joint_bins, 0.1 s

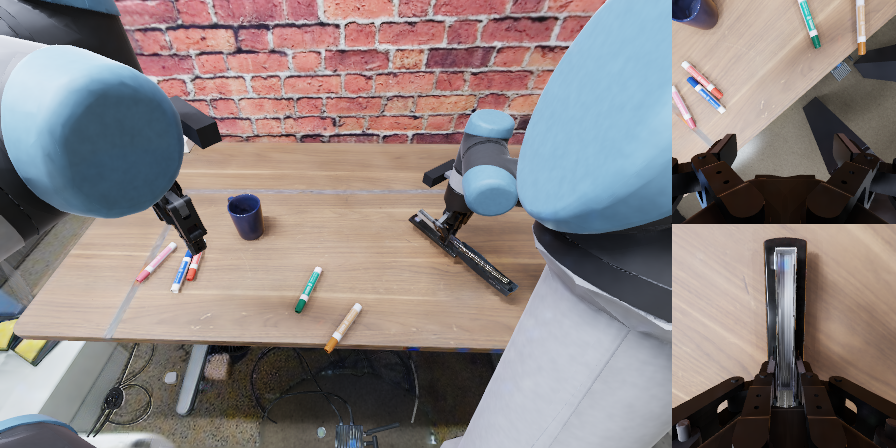R joints -193 -72 114 -132 -90 -48, 539 -234 67, -1 0 -100, 58 -81 -1, 14. L joints -204 -116 116 -90 -89 19, 334 251 307, 0 1 -100, -68 -74 -1, 85. Camera 39 24 639, 68 2 -73, 2 -100 -1

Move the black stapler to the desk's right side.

124 128 129 127 128 115 1 128 128 128 128 128 128 255
